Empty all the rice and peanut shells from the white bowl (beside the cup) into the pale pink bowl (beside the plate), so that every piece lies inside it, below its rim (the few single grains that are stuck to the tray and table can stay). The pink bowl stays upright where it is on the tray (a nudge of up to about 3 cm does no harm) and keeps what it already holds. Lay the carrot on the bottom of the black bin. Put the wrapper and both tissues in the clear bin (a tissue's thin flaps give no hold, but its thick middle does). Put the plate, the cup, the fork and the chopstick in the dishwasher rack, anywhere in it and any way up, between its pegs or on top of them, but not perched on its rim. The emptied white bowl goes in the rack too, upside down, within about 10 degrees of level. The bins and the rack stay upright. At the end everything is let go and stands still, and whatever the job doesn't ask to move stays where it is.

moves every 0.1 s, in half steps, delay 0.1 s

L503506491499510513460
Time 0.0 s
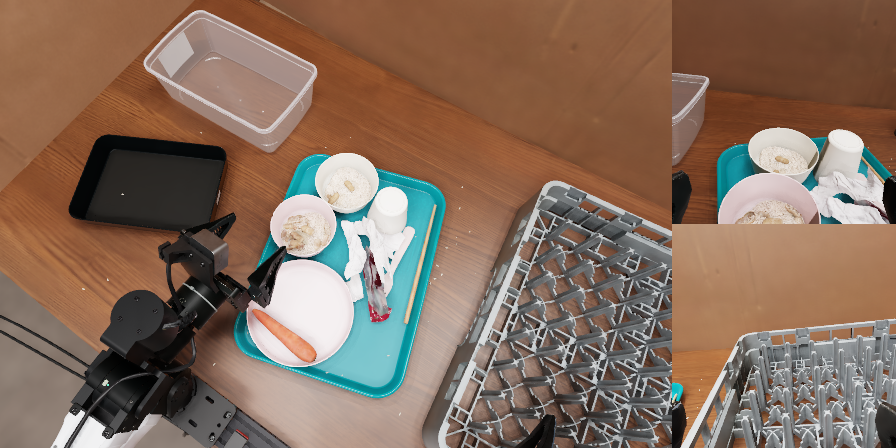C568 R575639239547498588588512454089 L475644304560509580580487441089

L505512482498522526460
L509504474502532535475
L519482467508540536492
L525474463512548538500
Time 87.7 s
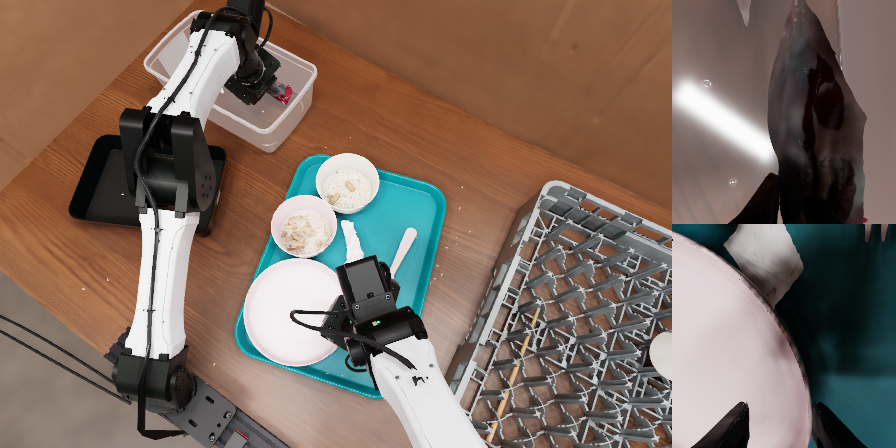C568 R503686277473594519583533454028 L464684400507593536563469571006

R505530479489498495500 L500494500
R505530479489498495500 L500494500
R505530479491500494500 L500494500
R505530479491500494500 L500496500
R505530479489500495500 L500496500
R504530478489498495500 L500496500
R504530481489498495500 L500496500
R505530479491498494500 L500496500
R505530479491498494500 L500496500
R505530479491500494500 L500496500
R504530481489500495500 L500496500
R504530481489498495500 L500496500
R504530481491498497500 L500496500
R504530481491498494500 L500496500
R505530479491500494500 L500496500
R504530481491500494500 L500496500
R505530479489498495500 L500496500
R502530479491498497500 L500496500
R504530481491498497500 L500496500
R505530479491500494500 L500496500
R505530479491500494500
R505530479491498494500 L500496500
R504530481489498495500 L500496500
R504530481491498497500
R506530474488498494500 L500496500
R507532468485500493500 L500496500
R509532467485500493500
R508532470487498495500 L500496500
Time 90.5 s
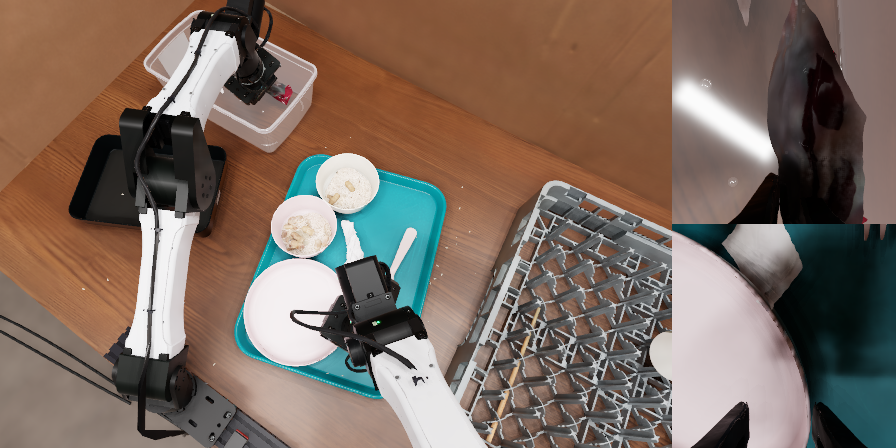C568 R504686275474595517583531454028 L464684400507593536563468571006

R506530477489498495500 L500496500
R507530478489498495500
R507530478489500495500
R507528478489500495500
R507528478489500495500
R505528479491498494500
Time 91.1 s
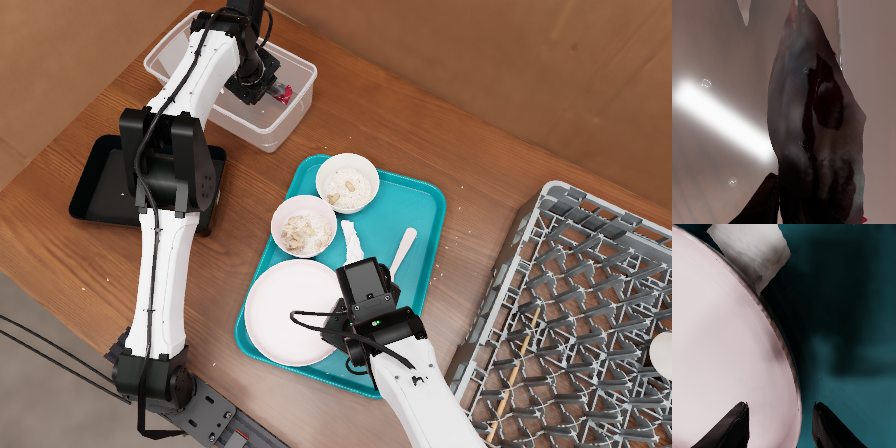C568 R504686275474595516583531453028 L464684400507593536563468571006

R505528479491498494500
R505528479491498494500
R505528479491500494500
R505528479491500497500
R505528479491498497500
R506528481491498494500
R506528481491500494500
R506528481491500494500
R506528481491500497500
R506528481491498497500
R506528481491500494500
R506528481491500494500
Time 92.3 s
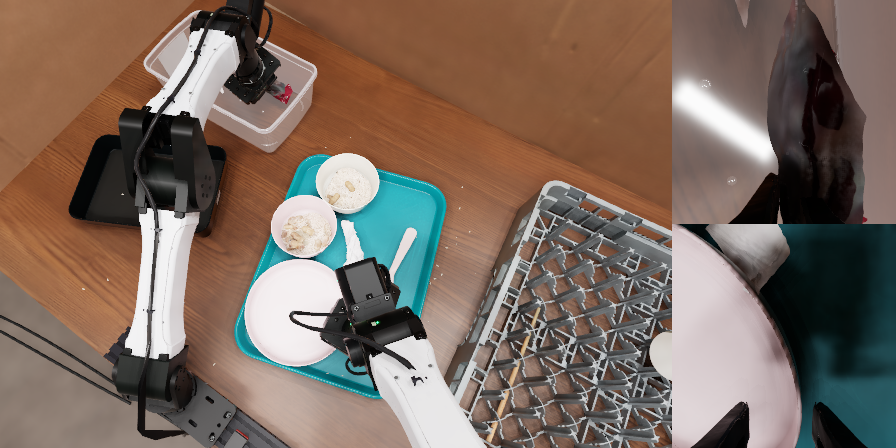C568 R504686275474595516583531453028 L464684400507593536563468571006

R506528481491500494500
R506528481492500496500
R506528481491498497500
R505528479491498497500
R506528481491500494500
R506528481491500494500
R507538478488500494500
R507544475487500495500
R508548473485498493500
R507542475487498495500
R507534478489500495500
R506526481491500494500
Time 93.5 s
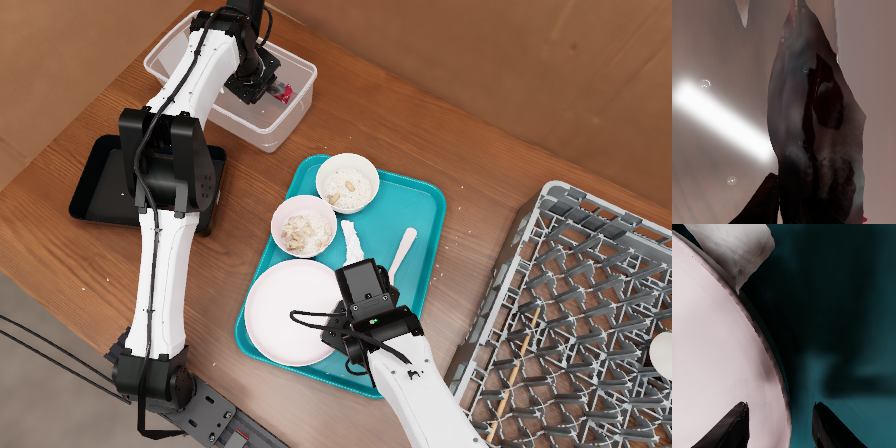C568 R504689274475596513583529453028 L464684400507593536563468571006

R506520484492500496500
R504516485495498496500
R504510488
R504506488498500497500
R503506491
R503506491
R503506491
R503506491
R503506491
R503506491
R502506489
R502506492
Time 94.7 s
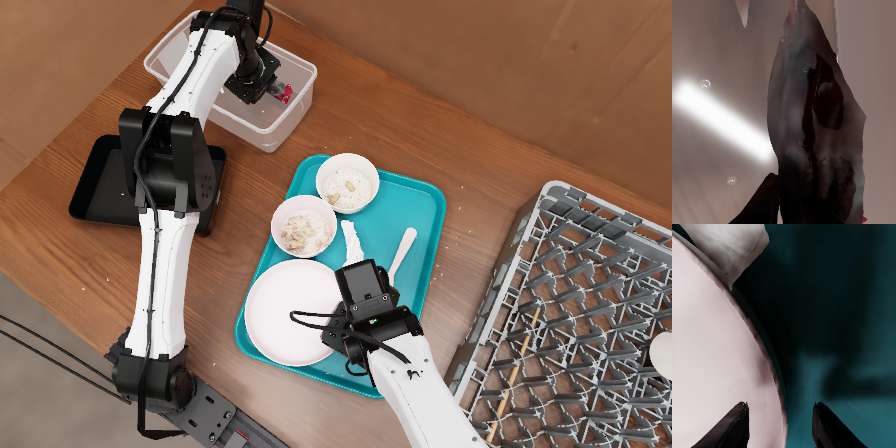C568 R504689273475596512583528452028 L464684400507593536563468571006

R501502494
hold
hold
hold
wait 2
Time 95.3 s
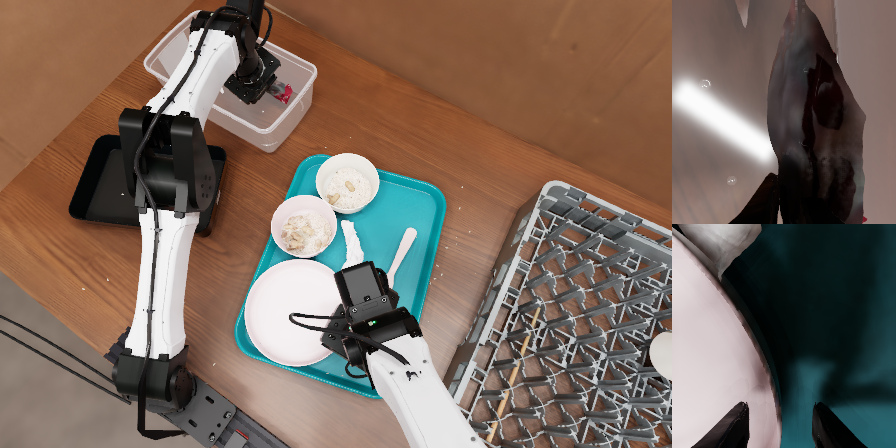C568 R504690272475596512584527452028 L464684400507593536563468571006

hold
hold
hold
R501498502502500499495 L500500500500500500520
R501498502502500499495 L500502500500500500520
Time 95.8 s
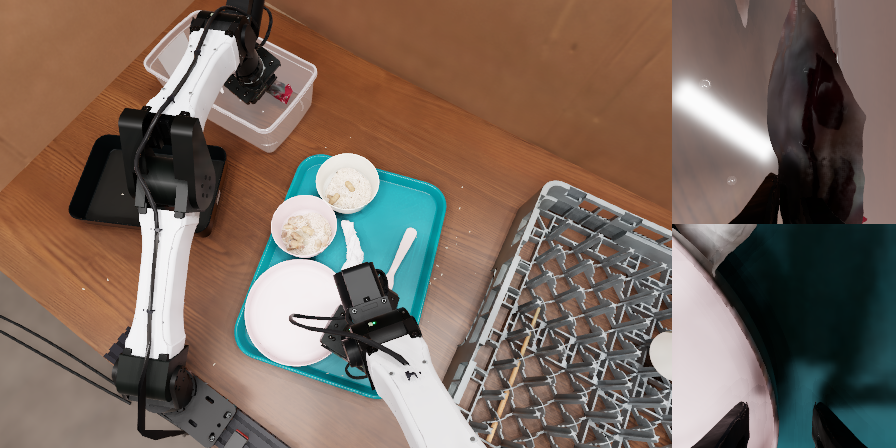C568 R504690272475596511584527452026 L464684400507593536563468571014

R501498502500500500490 L500502500500500500511
R501498502501500502490 L500500500
R499496503501500502490
R501498502501500502493
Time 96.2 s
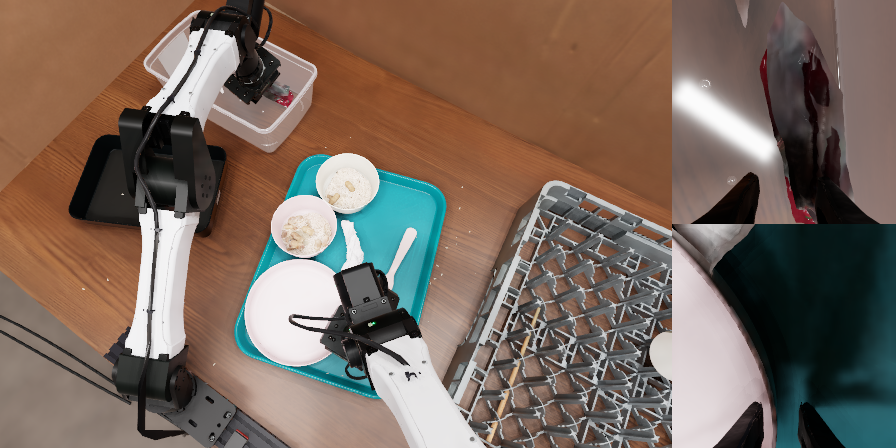C568 R504690272476596511584527452012 L464684400507593536563468571025

R501496504501500502495
R499498503501500502495
hold
hold
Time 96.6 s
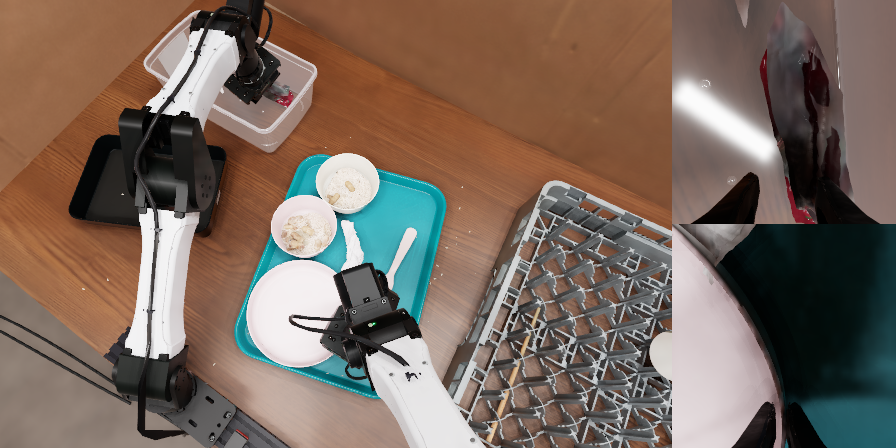C568 R504690272475596512584527452004 L464684400507593536563468571025

hold
R498476504500498500505 L500460507507500500500
R495452506 L501420516516500499500
R495412503 L499378503516500499500
R493382505507500503500 L498346490516500499500
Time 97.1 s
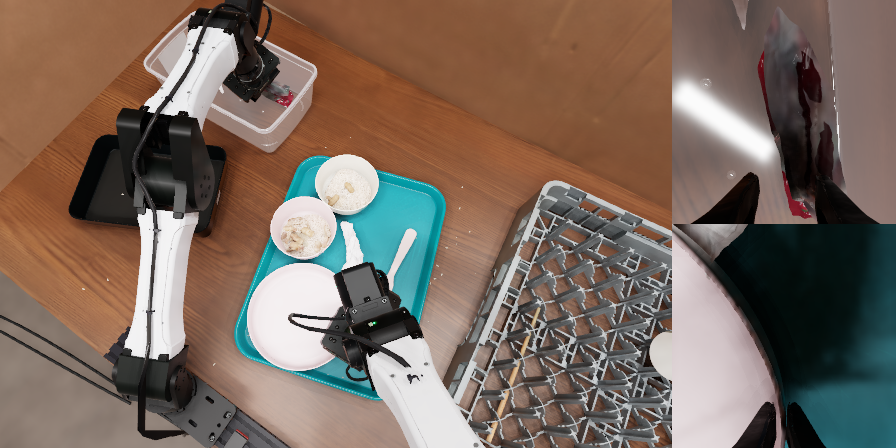C568 R505686269477597507584523451004 L464678399507593537563468570025

R496356508512510504500 L501338480519500496500
R500344514516520506500 L505346475524500496500
R509358513515526504500 L517402451513510501513
R518380512512526504500 L530460435502518506513
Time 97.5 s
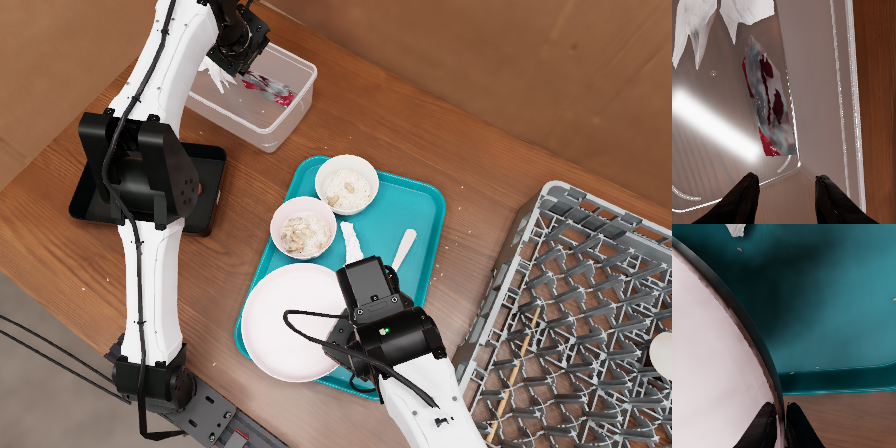C568 R506665266478597510581524446004 L463651394509588547562458566031

R523402508509526503500 L535504432492524510506
R534422503509526503500 L548524428490530514500
R549434500509526503500 L552520428493534515500
R557438495508526502500 L552512425494534516500
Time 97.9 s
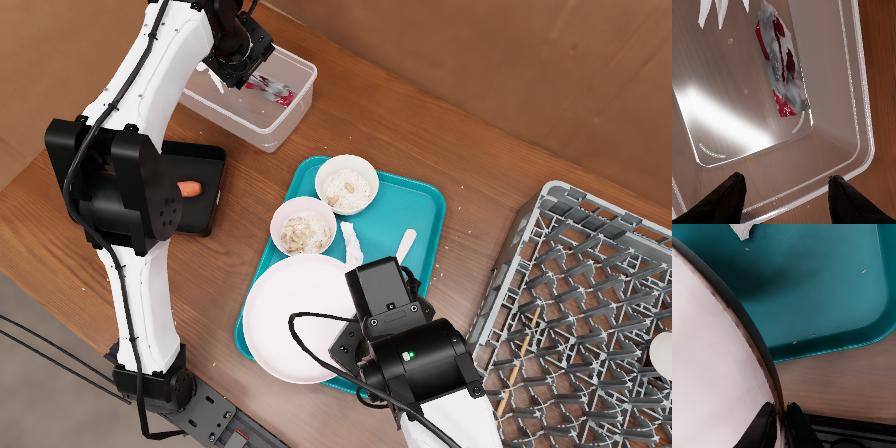C568 R511654263479597513574525438004 L468652382510590541571464561037

R543456499506520501500 L538504449499526513500
R549472490506518501500 L535504452499526513500
R562484481504520502500 L535512442497526514500
R579488467503522501500 L538516428494528516500
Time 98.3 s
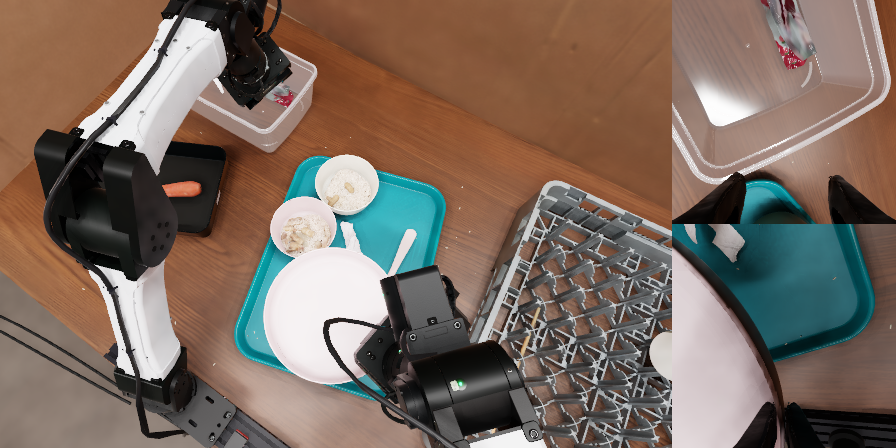C568 R519649260480596518567527431004 L474652371512592538579468553037

R558490475500516500500 L532510448497524514500
R557496473500514500500 L534508450499524513500
R564502470500514500500 L532514441499526516500
R578502461500516500500 L535516432497528517500
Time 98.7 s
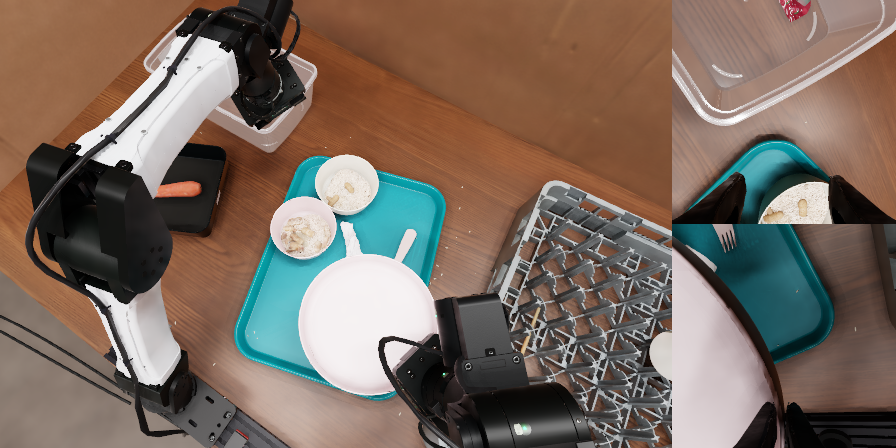C568 R529648255482596521558527424004 L480653361512593534586473544037

R558496472500510500500 L532512448497524514500
R556498471500508500500 L531510450497524514500
R562500467498510501500 L531516440497526517500
R574502459498514501500 L532518427495528518500
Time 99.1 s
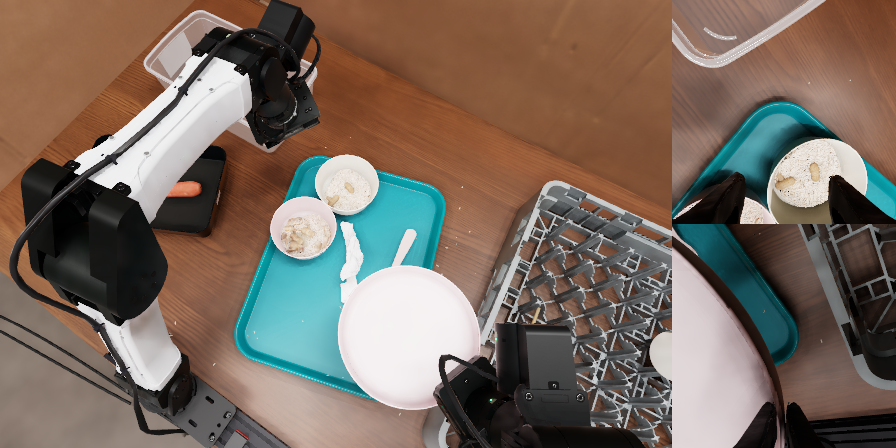C568 R541647249486597522551526418004 L486653352512594531591477534037

R553498471501508502500 L528514442496524515500
R551498472502506503500 L526514443496524515500
R555500467501508504500 L528516439497524517500
R568500461501510504500 L530520428494528519500
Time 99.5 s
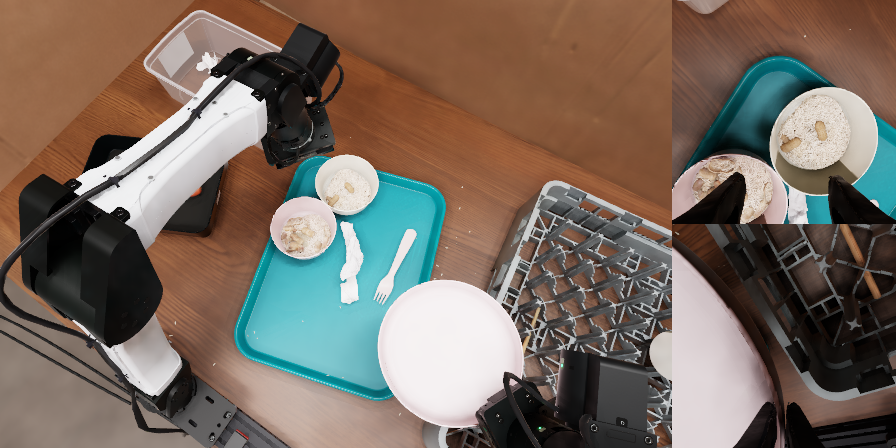C568 R552647243489597523543526413004 L492654341512596527595482523037

R548500471501504504500 L526516443496524515500
R547500473503504505500 L525514444496522515500
R553500468502506506500 L527516437497524517500
R565498460502510506500 L530518428497526517500
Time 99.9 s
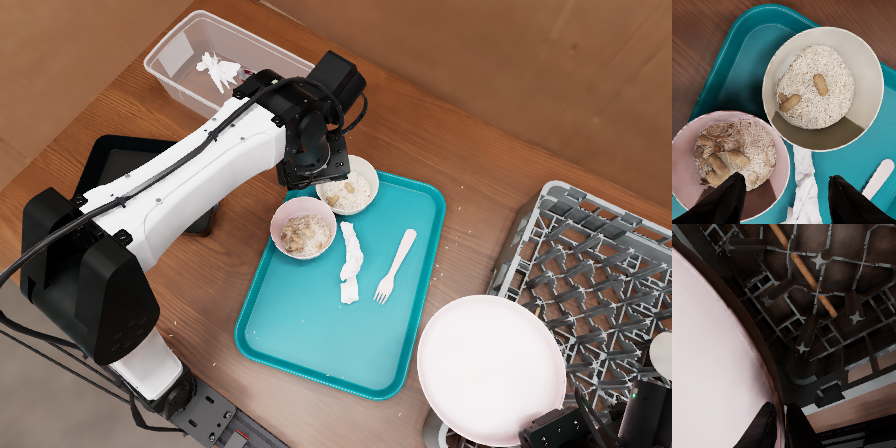C568 R562647237491597524534525410004 L497655331510597523598487512037

R548498474503504505500 L525516444497522514500
R547498477505502504500 L521516446496522515500
R555498474505504504500 L525518441497524517500
R567498466503510505500 L530522431497526517500
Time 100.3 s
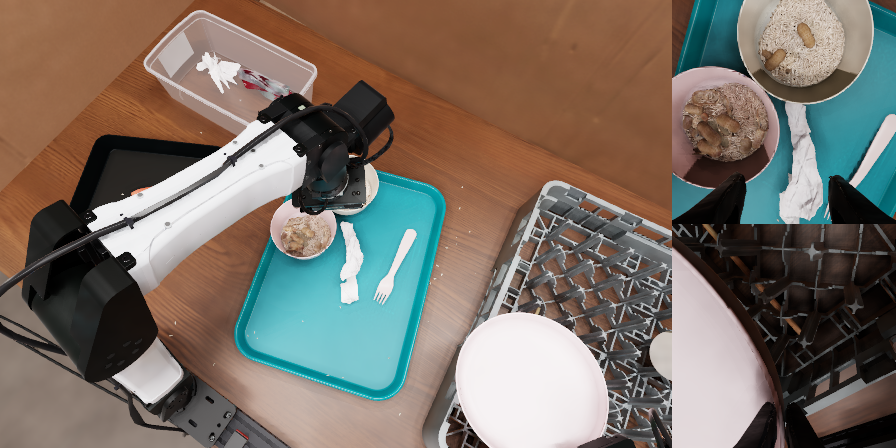C568 R572647230494597525526525407004 L503656321508598519600491501037

R551498479503504505500 L525520444497522514500
R554494482503504505500 L517528454499516513500
R565490482507506503500 L516540457499514513500
R581486476508510502500 L515552451497514514500
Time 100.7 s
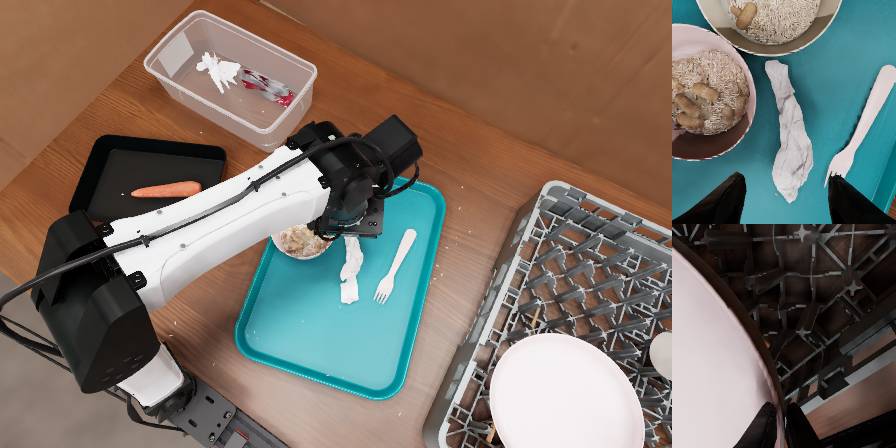C568 R581649224494597523518524405004 L507659311506598516599495490037

R563486486508506502500 L515542463500510510500
R563486486508504502500 L512556472501506509500
R571486483508508502500 L512574475501502509500
R585488475507512500500 L510590469500500510500
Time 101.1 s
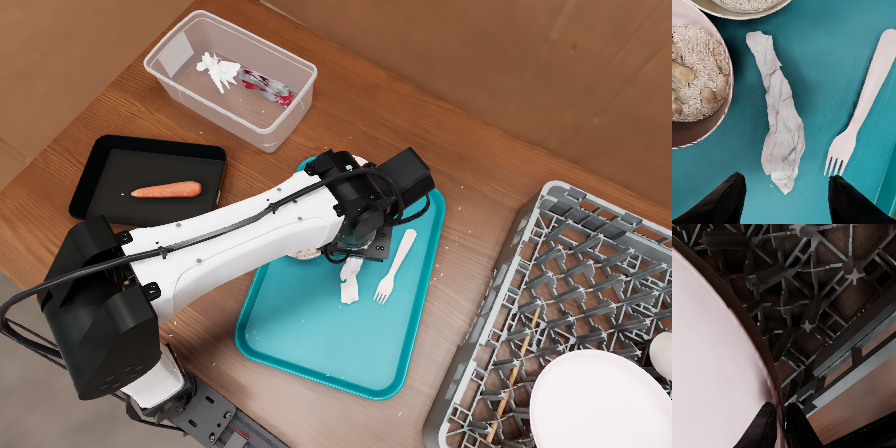C568 R591648218495597524510524404004 L511665306507598516599495485037

R566490483507508500500 L505576475498500511500
R565490482507508500500 L495558486499498513500
R575490478509510499500 L494540495499498513500
R588492468509514499500 L496532498501500512500
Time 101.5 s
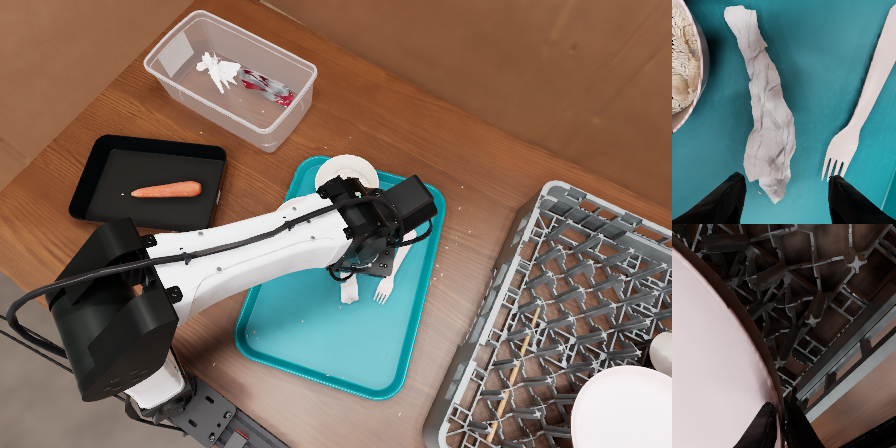C568 R601648213498597524502524403004 L512670303507598516599495486037

R565494482507508500500 L496530498501500512500
R559506486507506500500 L496530498501502512500
R556516490509506499500 L496530498500502510500
R560520485509508499500 L496530498500502510500
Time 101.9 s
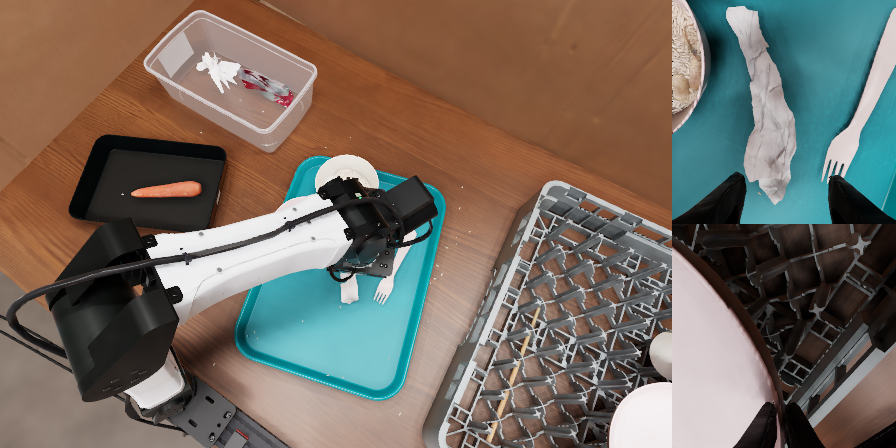C568 R610650208499597524496524403004 L512670303507598517599495486037

R546524493507506500500 L495532496500502510500
R532524500509502499500 L495532496500502510500
R522524504507500500500 L495530496498502511500
R511528502508500504500 L496528498500502510500
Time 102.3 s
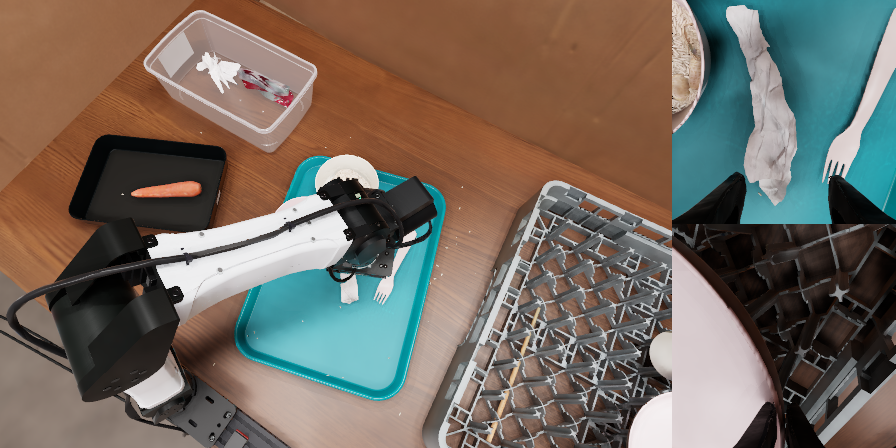C568 R615653207503597525494525403004 L512671303507598516599495486037

R504532502507498507500 L496528498500502510500
R504532502507498507500 L496528498500502510500
R504532502506498508500 L496528498500502510500
R506532501507500507500 L496528498500502510500
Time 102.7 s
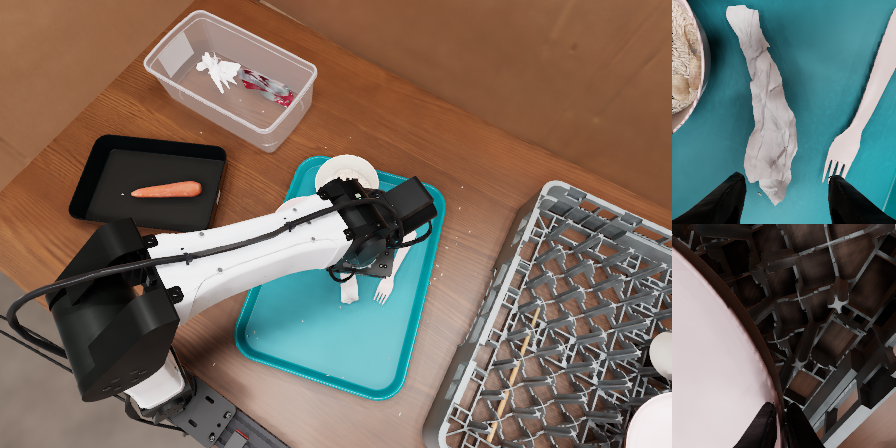C568 R615656207503597525494525403004 L512671303507598516599495486037

R506528501507500507500 L496528498500502510500
R501522502507500507500 L496526498500502510500
R502516503506498505500 L497516499500502507500
R502514503506498505500 L497508499
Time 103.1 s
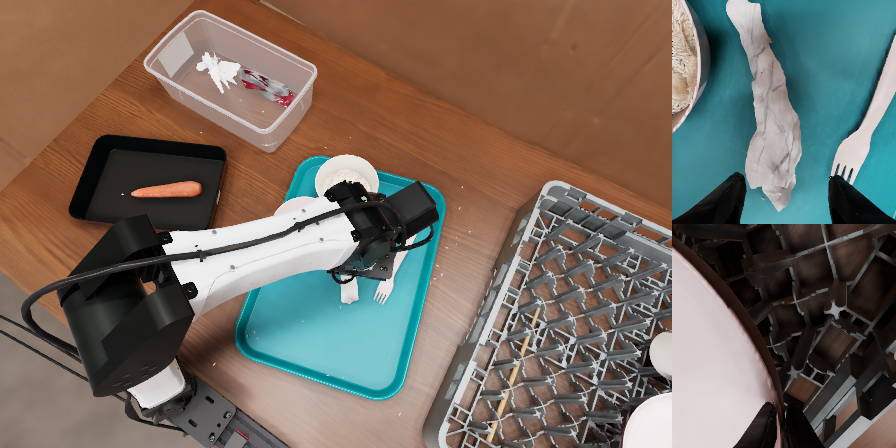C568 R615658206503597525494525403004 L511674302503599516599499485037

R503512505506498505500
R503512505506500505500
R503512505506500505500
R502512503506500505500
R502512503506500505500
R502512503506500505500
R503512505506500505500
R505512504506500505500
R502510503506498505500
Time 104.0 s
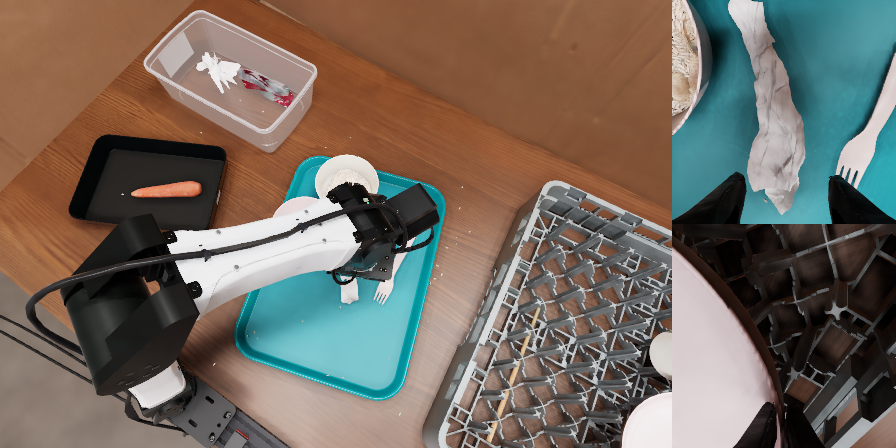C568 R616659206502597525494525403004 L511674302502599516599500485037

R504508502506498505500
R504508502505500504500
R504508502505500504500
R502506503505500504500
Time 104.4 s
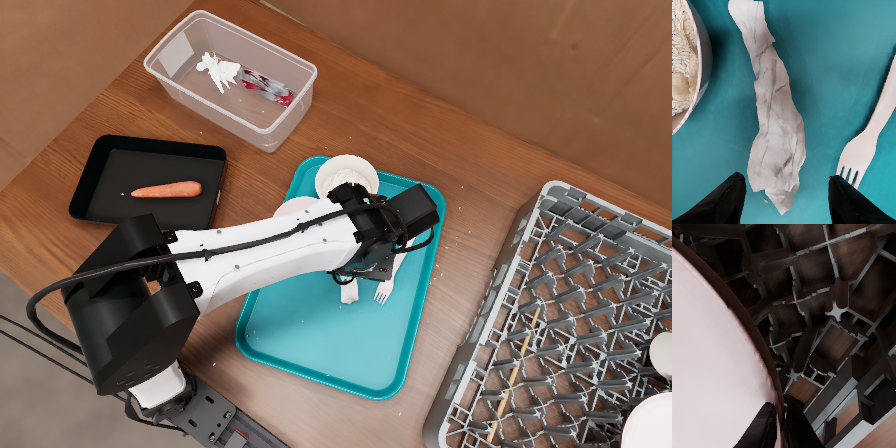C568 R616659206502597526494526404004 L511674302502599516599500485037

R502506503505500504500
R502506503505500504500
R502506503505500504500
R502506503505500504500
R504506502
R504502502
hold
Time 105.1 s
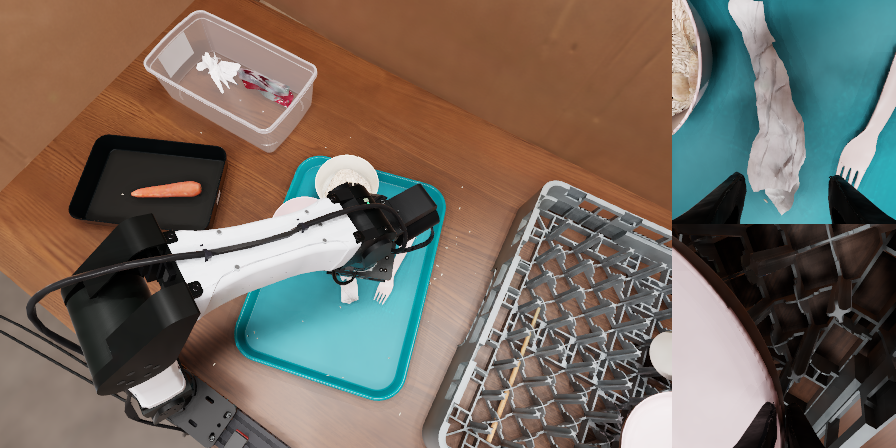C568 R616660207500596527493527404004 L511674302502599516599500485037

R503498501
R503498501
R503506501 L498518501500502500500
R502516499 L497536502500506500500
R499522498 L490552500498510501500
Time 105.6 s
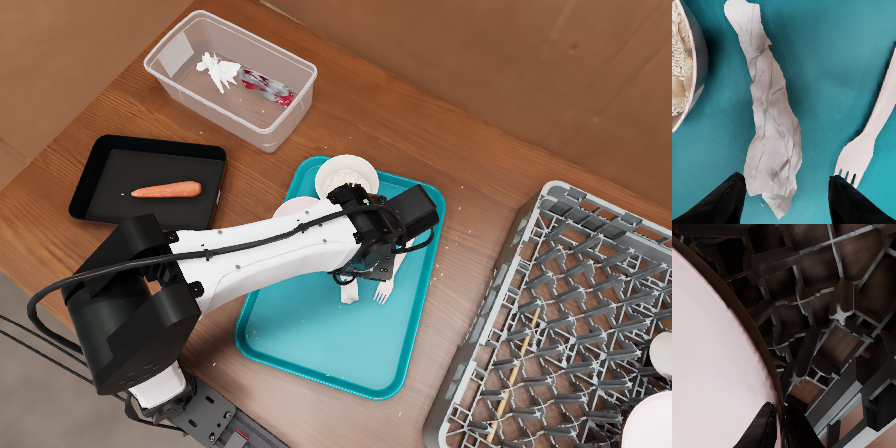C568 R616661207501596528493528404004 L512676303504598517599499485037

R496526498 L486554500498512504500
R496522498 L490548502498510504500
R496520498 L496542505498508501500
R496516498 L497530507
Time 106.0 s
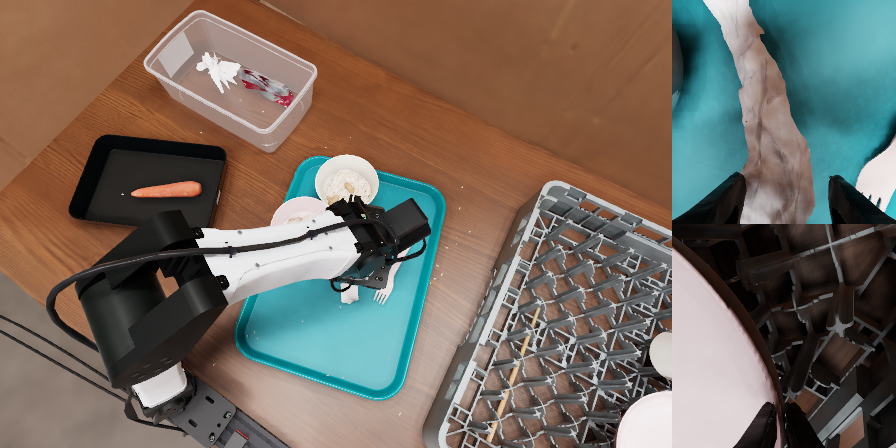C568 R616664207501596528493528404004 L511685302504598517598499480037

R499514498 L495524506
R499510498499500503523 L495512506498500501495
R499508498499500503523 L495506506498500501495
R499506498498500501513 L495500506498500501492
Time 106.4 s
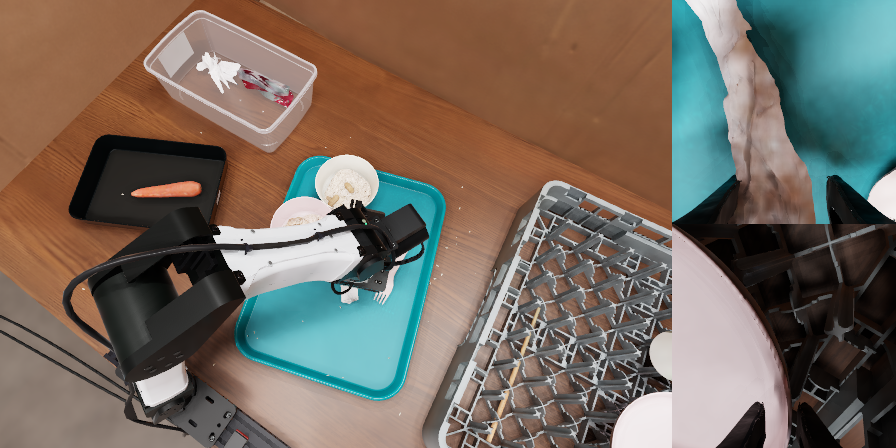C568 R616665207500596528493528404026 L511688302504599517598500479033

R499506498 L495498506497500499492
R498506497 L496498508499500498492
R498506497 L495498506499500498492
R498506497 L496498505497500499492
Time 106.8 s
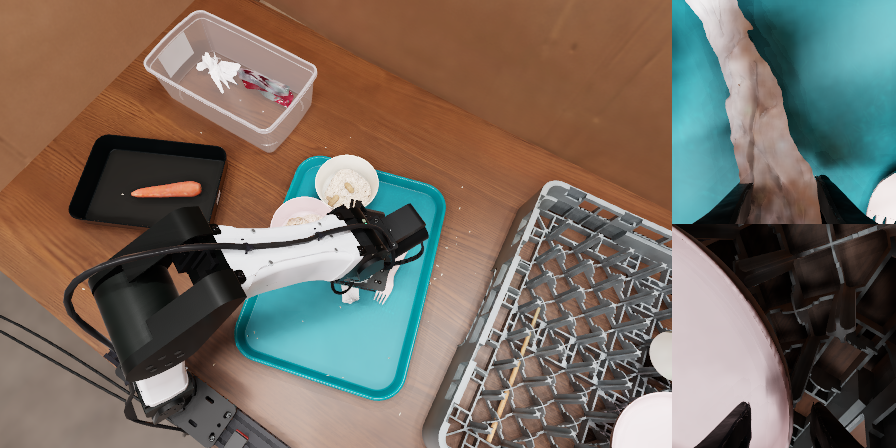C568 R616665207501596528493528404026 L511689302503599517598500479021

R498506497 L497498507497500499492
R498506497 L497496507499500498492
R498506497 L499496506499500498493
R498504497 L499496506499500498495
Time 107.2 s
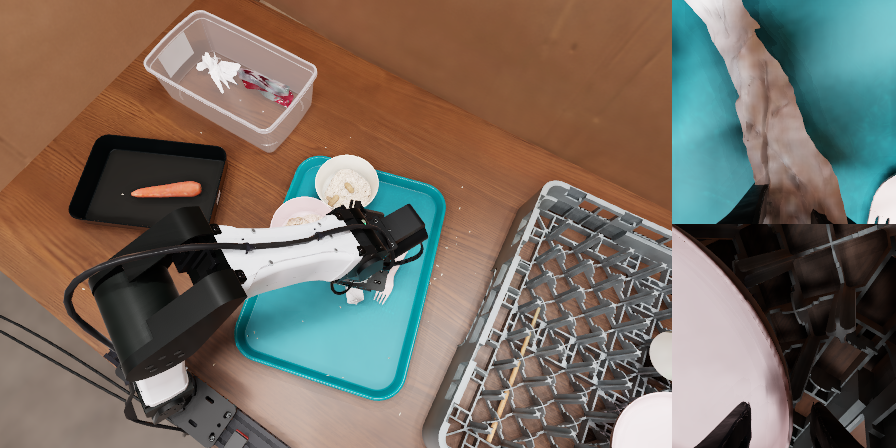C568 R616665207500596528493528404026 L511689302503599517598500479009

R498504497 L497496507499500498495
R499504498 L497496507499500498495
R499502498 L497496507499500498495
R501502497 L497496507499500498495
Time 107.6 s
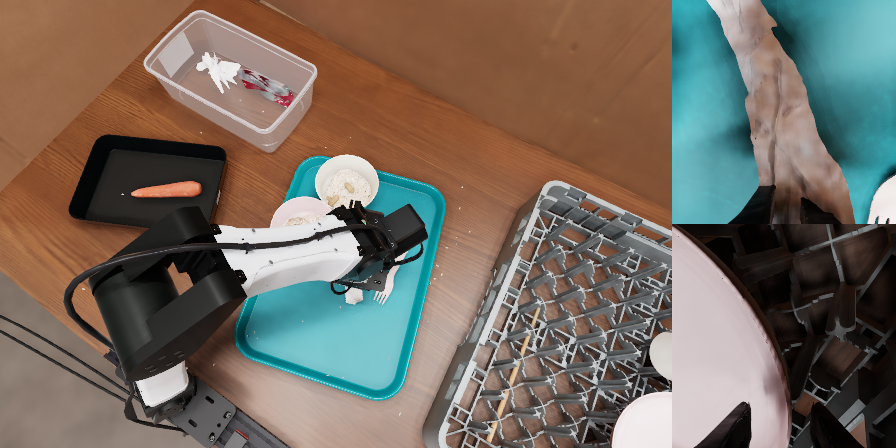C568 R616665207500596528493528404026 L511689302503599517598500479006

L497496507499500498495
L501496504499500498506
R500458486 L509472503
R501412473 L521448502
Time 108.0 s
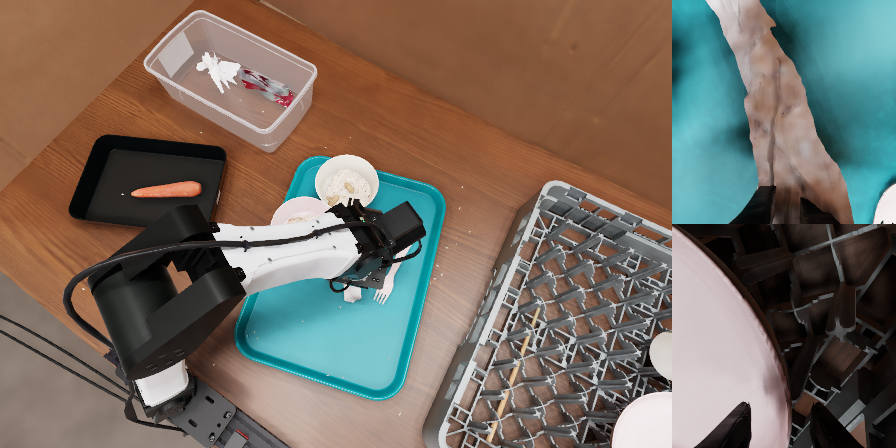C568 R614665206498596528493528404026 L510689303503599516598501479006

R504388481500496493500 L524404500
R511384495501492480500 L532366497505500489500
R483420524500484478510 L524364503507498485500
R467444547500478476510 L525374515509496482500
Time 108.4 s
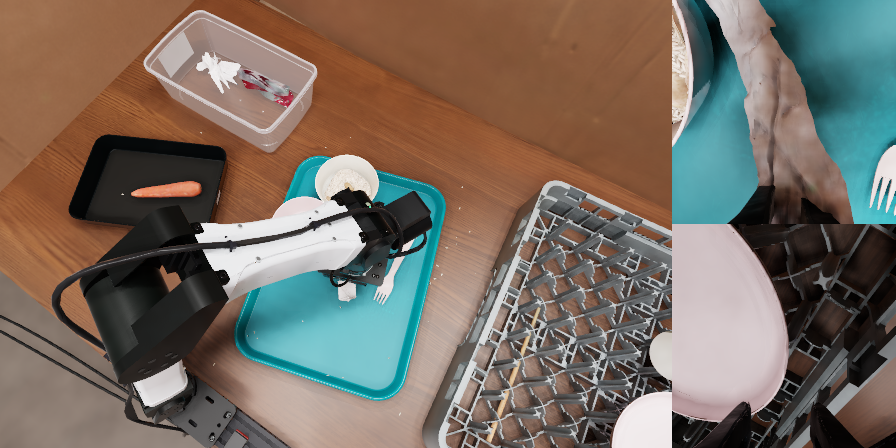C568 R612652204496596528493527404032 L508676302498599513598505479006

R453464559501474477505 L515396519507494483500
R441484563499476484500 L500418532506488484500
R440494561497480485500 L488430550507480483500
R438496562497482485500 L481432560509474482500
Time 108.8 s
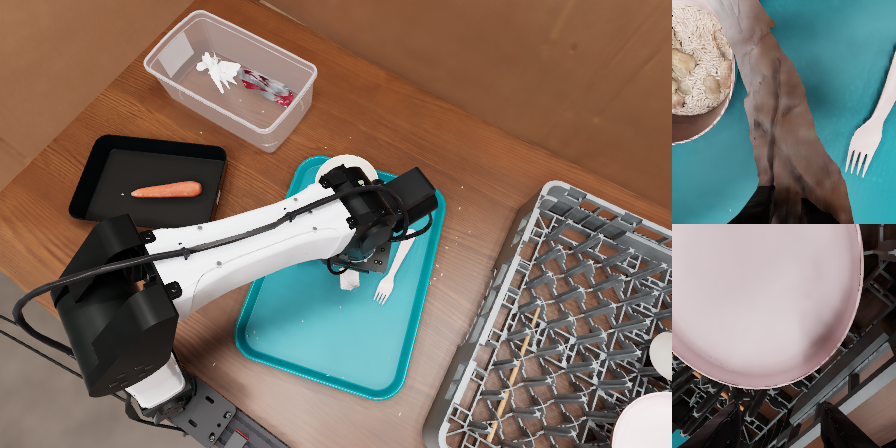C568 R604650215500596529512528405036 L507666306500599515599502483006

R456492538496490488500 L491442543507480483500
R459492536496492488500 L489446547507480483500
R456496542496490488500 L481446557509478482500
R443496554498486487500 L472444573509472482500
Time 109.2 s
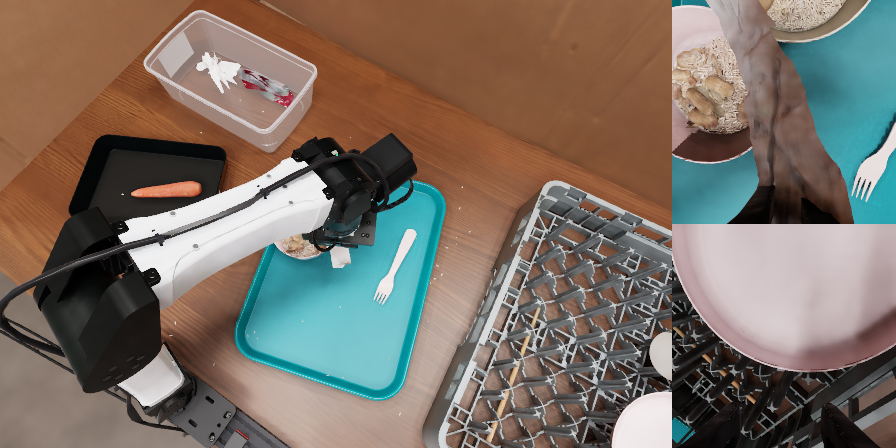C568 R596650224502596528523527407036 L502663314501599517600500494006

R459494538499492488500 L484448555509480484500
R460492537498494487500 L486448554510480483500
R456496542497492485500 L479450558507480483500
R444496553497486485500 L470448572509474482500
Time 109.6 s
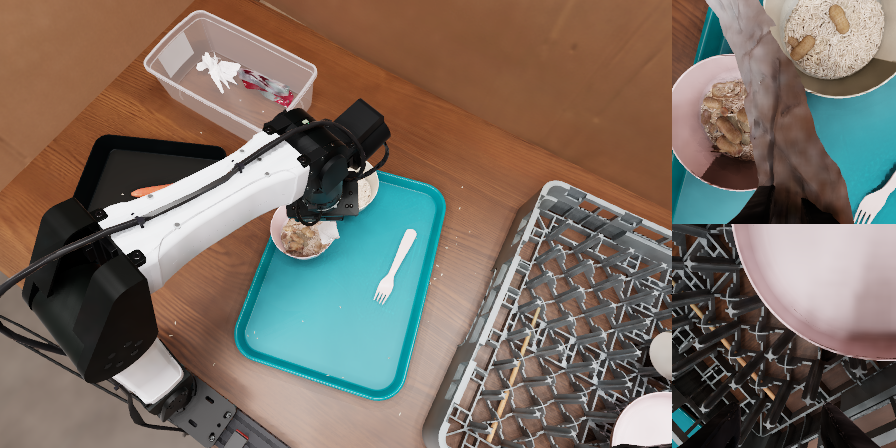C568 R587651233503596529534526410036 L496660323503598519600496507006

R462494533498494490500 L483452556509480484500
R465494534498496487500 L485458552508482487500
R461496542500492486500 L483460560507480485500
R447498554499488484500 L472460575507476485500
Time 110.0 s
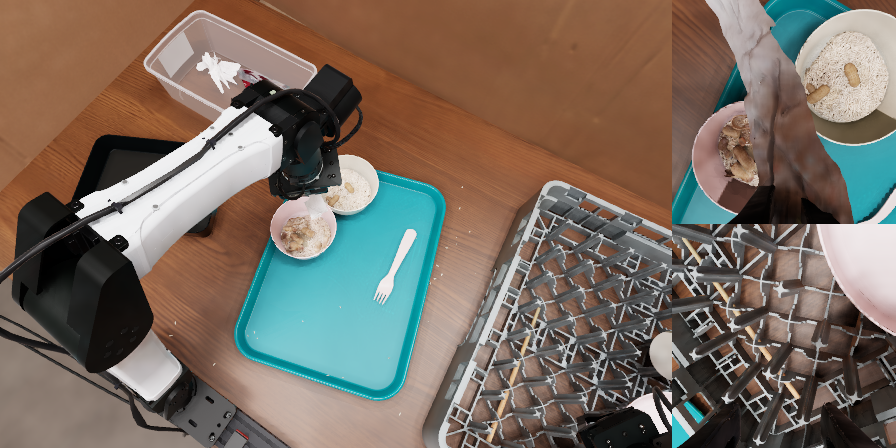C568 R579652242504596529543524413036 L490656333505597524598490518006

R465494534499494488500 L480472555505482489500
R466498536498496487500 L480474552502482489500
R465500544500492486500 L479470558504480488500
R452502557499488484500 L470466577507474485500
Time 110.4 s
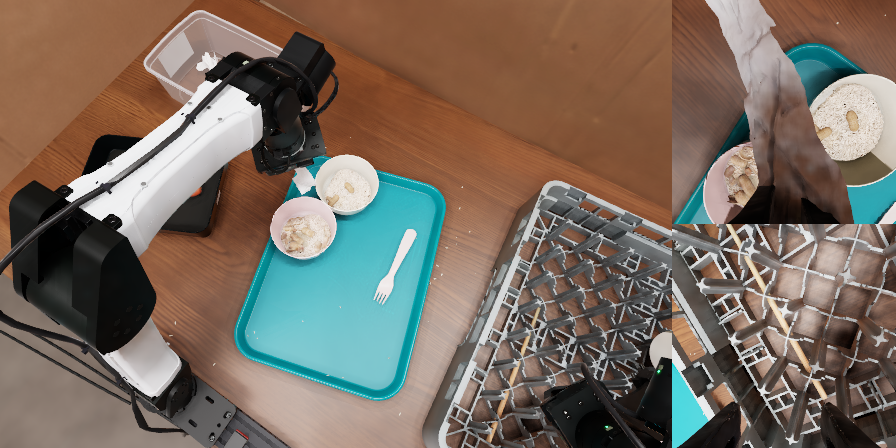C568 R571652250506595530553522418036 L484653342506596526595487528006

R469502539496494488500 L480472555505480489500
R472496544498494487500 L480474555504480488500
R468488556503492483500 L478474559504478488500
R458484573505486482500 L469472575505472487500
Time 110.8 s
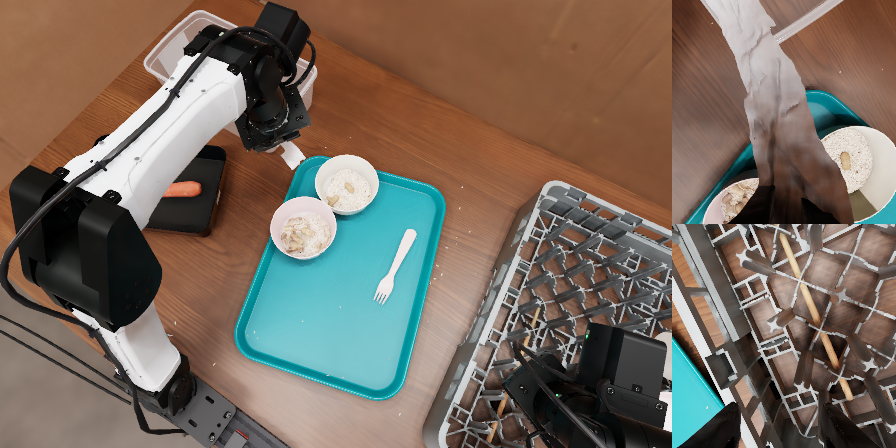C568 R563656256507596526561517422036 L479651352506596528591483538006

R472478558507492485500 L477478555504478488500
R475478559509492484500 L480480555505478487500
R468478566509490484500 L476478560505478487500
R455480580507486483500 L467478576507474485500
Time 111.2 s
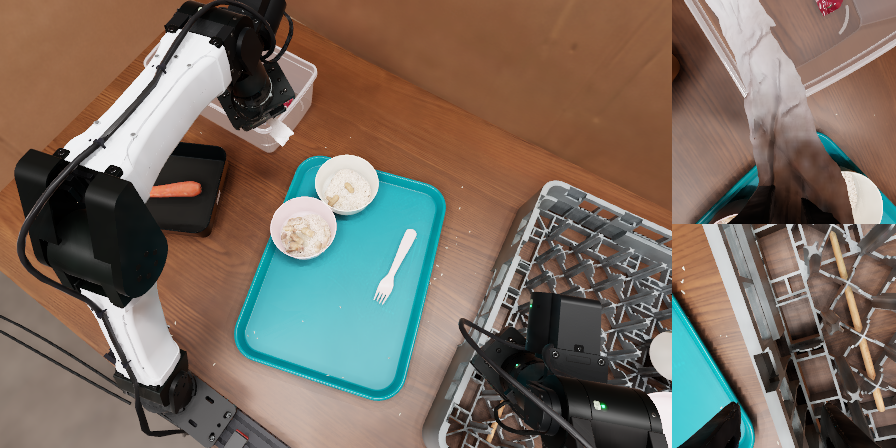C568 R556657264508596527568514429036 L473650362506595531585479548006

R469480560507492485500 L475482556505478489500
R469478560509492484500 L477484555504478488500
R465476568510488483500 L476484560505478487500
R452478582510484483500 L467484576507472485500
